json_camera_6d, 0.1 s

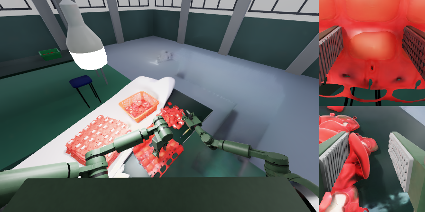R 233 59 976, -17 -42 89, 93 -37 1, 41. L 14 328 751, 5 75 66, 69 -51 52, 60. Base. Camera 781, 1 -71 -70
{"right": {"position": [0.233, 0.059, 0.976], "rotation": [-0.323, -0.828, -0.459, 0.930, -0.367, 0.007], "gripper": 0.041}, "left": {"position": [0.014, 0.328, 0.751], "rotation": [-0.724, -0.428, 0.541, 0.688, -0.508, 0.519], "gripper": 0.060}, "base": [0.000, 0.000, 0.000]}

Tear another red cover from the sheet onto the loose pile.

{"right": {"position": [0.234, 0.059, 0.976], "rotation": [-0.323, -0.828, -0.459, 0.930, -0.367, 0.007], "gripper": 0.042}, "left": {"position": [0.014, 0.328, 0.751], "rotation": [-0.725, -0.427, 0.540, 0.687, -0.508, 0.520], "gripper": 0.056}, "base": [0.000, 0.000, 0.000]}
